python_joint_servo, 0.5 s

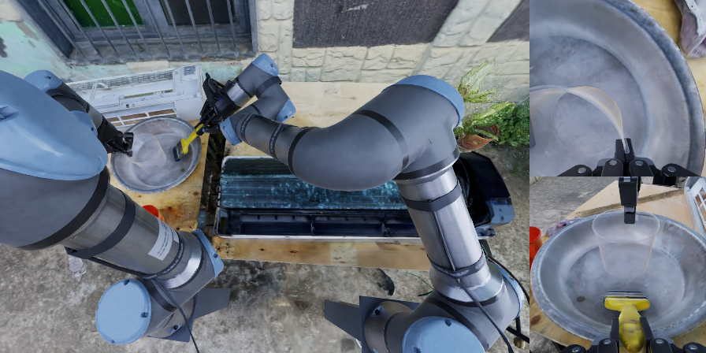R joints -47 -142 -74 -32 143 -63, 533 308 93, -38 74 -56, 89 45 0, 21. L joints -44 -99 -119 -53 86 -152, 432 536 77, 3 -7 -100, -30 95 -7, 4. Camera 77 3 761, 41 9 -91, 11 -99 -5
right.servo_j([-0.815, -2.485, -1.284, -0.550, 2.492, -1.097])
right.gripper.move(0.021)
left.servo_j([-0.766, -1.734, -2.084, -0.922, 1.499, -2.645])
left.gripper.move(0.004)

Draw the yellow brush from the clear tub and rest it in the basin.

right.servo_j([-0.810, -2.509, -1.281, -0.522, 2.490, -1.090])
right.gripper.move(0.000)
left.gripper.move(0.000)
